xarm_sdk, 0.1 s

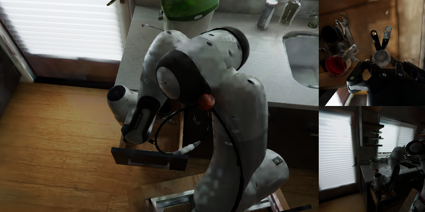R 372 245 -115, 0 -12 -99, -88 46 -6, 62. Camera -125 238 881, 54 -11 -84, -19 -98 1
arm.set_servo_cartesian([372.0, 245.0, -114.5, -176.4, -6.2, -118.1])
arm.set_gripper_position(628)

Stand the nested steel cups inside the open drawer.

arm.set_servo_cartesian([376.2, 243.4, -126.6, -174.8, -6.4, -118.9])
arm.set_gripper_position(224)
